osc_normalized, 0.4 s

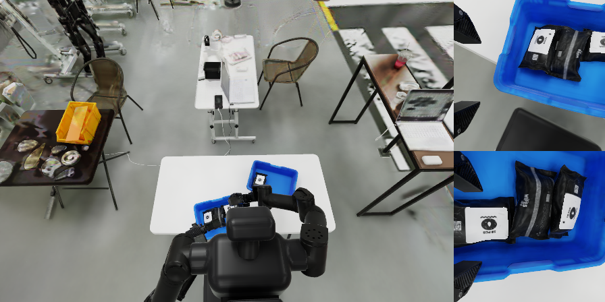R 398 36 61, 8 50 -86, 95 21 21, 88. L 198 230 181, 19 8 -98, -90 -39 -21, 75. Camera -133 47 1540, 55 1 -84, -3 -100 -2

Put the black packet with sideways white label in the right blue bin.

[-0.014, 0.068, -0.225, 0.000, 0.000, 0.000, -0.71, 0.000, 0.000, 0.000, 0.000, 0.000, 0.000, -0.47]
